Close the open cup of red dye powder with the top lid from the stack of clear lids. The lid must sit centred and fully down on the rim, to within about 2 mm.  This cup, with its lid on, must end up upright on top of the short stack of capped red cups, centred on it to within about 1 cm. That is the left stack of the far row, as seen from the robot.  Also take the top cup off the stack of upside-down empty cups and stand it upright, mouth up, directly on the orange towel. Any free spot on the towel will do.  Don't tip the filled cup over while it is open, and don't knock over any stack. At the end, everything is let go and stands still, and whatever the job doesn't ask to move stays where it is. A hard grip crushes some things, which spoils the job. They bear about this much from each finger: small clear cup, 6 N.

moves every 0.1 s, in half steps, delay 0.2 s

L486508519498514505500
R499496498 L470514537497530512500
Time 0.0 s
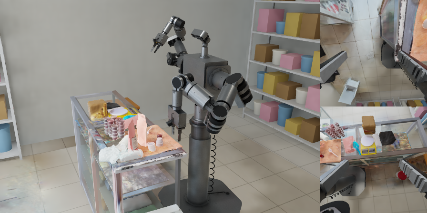C520 R490597844446582479467503594078e550576905 L523669604499600500467500594078e571625575

R499496498 L450526565498550520484e484506509
R497496499 L434536590498564529484e479518518
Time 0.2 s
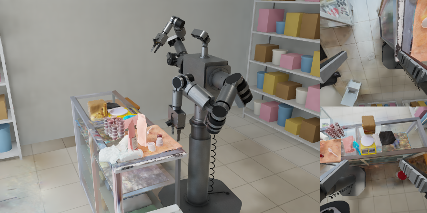C520 R490597844446582479467503594078e550576905 L522670606496600499474500596078e570626575

R497496499 L430538598501570532495
L428540601507574530500
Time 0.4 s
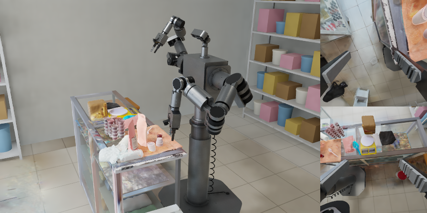C520 R490597844446582479467503594078e550576905 L516674614487599500495500600065e569628577

L427540602511570530500
L427540604515566529500e490572542
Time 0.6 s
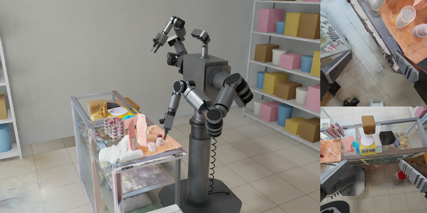C520 R490597844446582479467503594078e550576905 L508678625476597506524500597063e567633579

L434538590513546520500e481568552
L441538580510526513500
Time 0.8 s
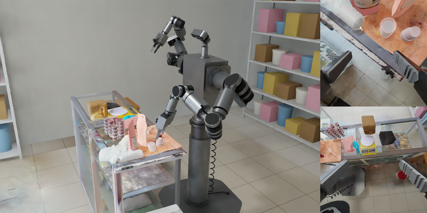C520 R490597844446582479467503594078e550576905 L500683636468593518550500587063e566640583

L461530550506512508500
L482524523
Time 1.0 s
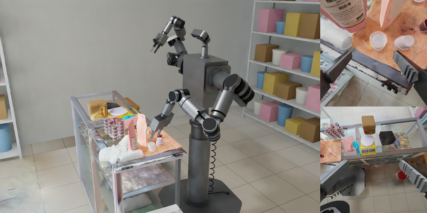C520 R490597844446582479467503594078e550576905 L493687645466590527562500579063e564647588

L491520508e499528522
L495518504e503530521
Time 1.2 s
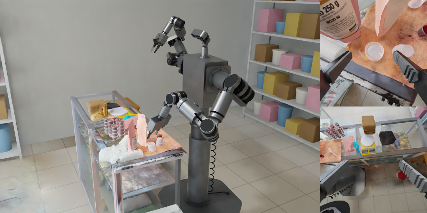C520 R490597844446582479467503594078e550576905 L490690650465588530564499577063e563650591

L499510503
hold
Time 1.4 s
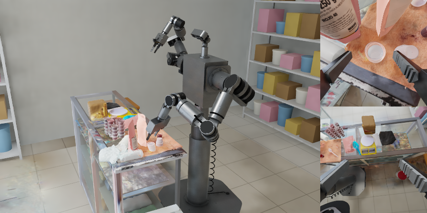C520 R490597844446582479467503594078e550576905 L489693650464588530564499577063e563652593

hold
hold
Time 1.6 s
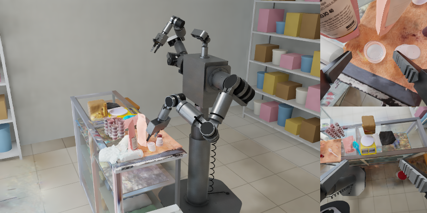C520 R490597844446582479467503594078e550576905 L490694650465588530564499577063e564654594

hold
L490518511
L483536521
L489536516
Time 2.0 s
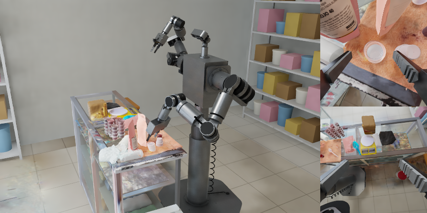C520 R490597844446582479467503594078e550576905 L489694651464588530564499577063e563654594

L494530507e506528524
L496524502e507528521
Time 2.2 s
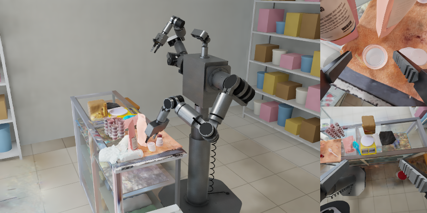C520 R490597844446582479467503594078e550576905 L487698652464588530564500577063e563656597

L501520502
L500510500
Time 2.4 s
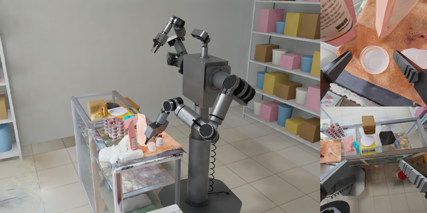C520 R490597844446582479467503594078e550576905 L487701653464588530564500577063e564659599

hold
hold
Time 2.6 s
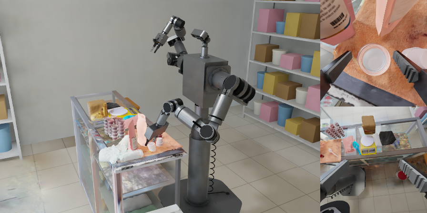C520 R490597844446582479467503594078e550576905 L487703653465589530564499577063e564660599

hold
L500500500500500500481
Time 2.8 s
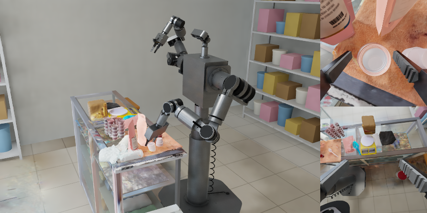C520 R490597844446582479467503594078e550576905 L487703653465589530564499577063e564660599

L500500500500500500481
L500500500500500500494
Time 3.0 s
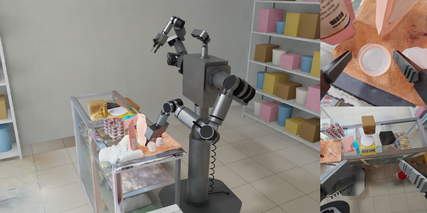C520 R490597844446582479467503594078e550576905 L487703653465589530564499577056e564660599

hold
hold
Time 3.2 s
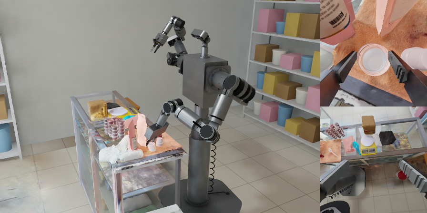C520 R490597844446582479467503594078e550576905 L487703653465589530564499577047e564660599

hold
L501478502500502500507
L502456504
L529456531498506501500
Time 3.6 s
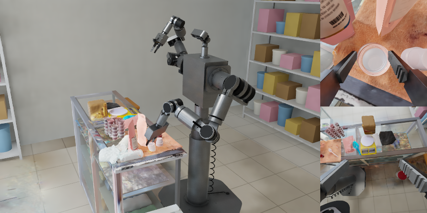C520 R490597844446582479467503594078e550576905 L487703653465589530564499577047e564660599

L557462560500514500500
L557480584500518500500e491526543
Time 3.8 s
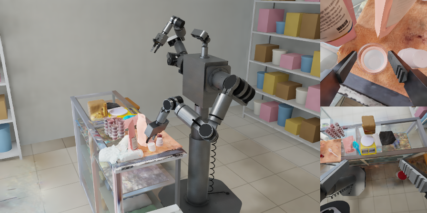C520 R490597844446582479467503594078e550576905 L488698655465589530565500576047e563658599

L550498600500520500500e488540568
L534512612501520502500
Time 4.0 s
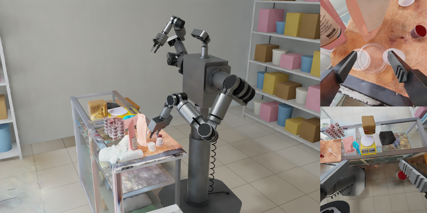C520 R490597844446582479467503594078e550576905 L494694662467589532570500572047e561659602

L515522614501518502500
L505526596500516500500
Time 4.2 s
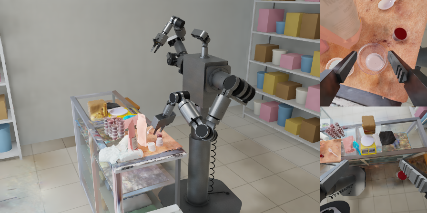C520 R490597844446582479467503594078e550576905 L499695674469588535575500566047e560663609

L501526576500512500500e500530581
L501524543500506500500e514536566
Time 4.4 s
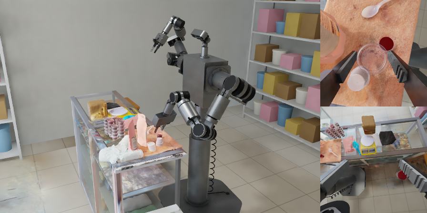C520 R490597844446582479467503594078e550576905 L500697686471588537579500561047e558665617

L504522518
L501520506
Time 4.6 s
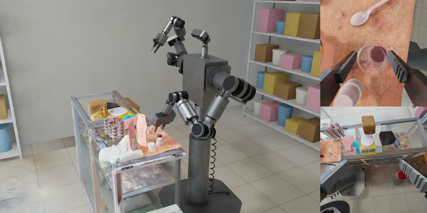C520 R490597844446582479467503594078e550576905 L501700693473588538582500557046e558668624

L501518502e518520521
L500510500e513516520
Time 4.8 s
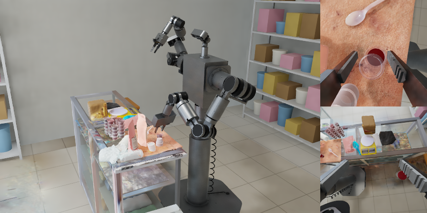C520 R490597844446582479467503594078e550576905 L501702694473588538582500558045e559670627

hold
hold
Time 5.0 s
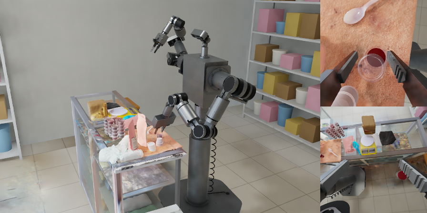C520 R490597844446582479467503594078e550576905 L501704694473588538582500557045e561672628

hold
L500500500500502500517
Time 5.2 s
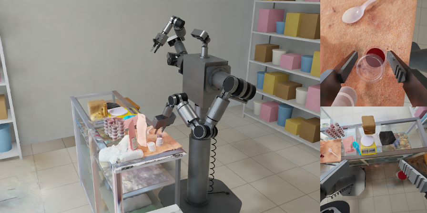C520 R490597844446582479467503594078e550576905 L501705694473588538582500557045e561672629

L500500500500502500517
hold
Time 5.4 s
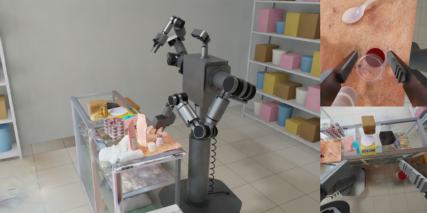C520 R490597844446582479467503594078e550576905 L501705694473588538582500557052e561672629

hold
hold
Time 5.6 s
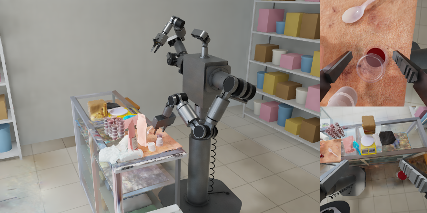C520 R490597844446582479467503594078e550576905 L501705694473588538582500557062e561672629

hold
L506502489500510500500
L510504478500520500500
L507508482500516500500
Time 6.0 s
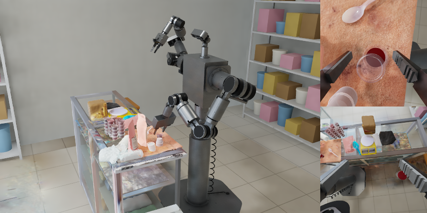C520 R490597844446582479467503594078e550576905 L501705694474588539583500555062e561672628

L505508491502512499500e506506504
L504506494501512497500e506508513
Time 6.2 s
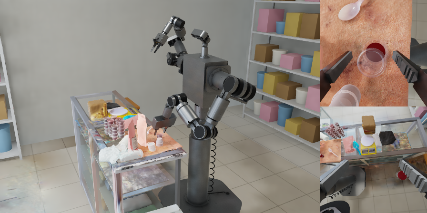C520 R490597844446582479467503594078e550576905 L502705692477588541587500549062e561672626

L503506497499510498500
L501504497
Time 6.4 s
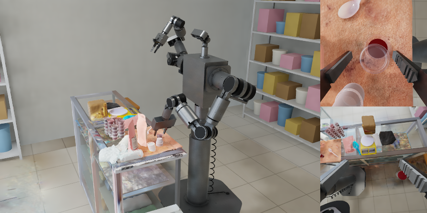C520 R490597844446582479467503594078e550576905 L502706690479588542589500545062e562672626

hold
hold
